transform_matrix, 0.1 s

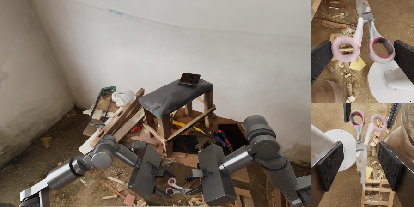R 289 -132 132, 4 46 -89, 100 -9 0, 42. L 310 -60 79, -18 -72 -67, -97 25 0, 74. Base. Head 0 40. Camera 57 2 732, 77 0 -64, 0 -100 0
right matrix: 0.079 0.996 0.037 0.289 0.884 -0.087 0.459 -0.132 0.460 -0.004 -0.888 0.132; gripper: 0.042
left matrix: -0.172 -0.968 -0.185 0.310 -0.647 0.252 -0.719 -0.060 0.743 -0.004 -0.670 0.079; gripper: 0.074
base: 0.000 0.000 0.000
head: 0.000 0.698

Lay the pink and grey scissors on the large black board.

left matrix: -0.177 -0.966 -0.186 0.308 -0.649 0.257 -0.716 -0.059 0.740 -0.006 -0.673 0.081; gripper: 0.033
head: 0.000 0.696
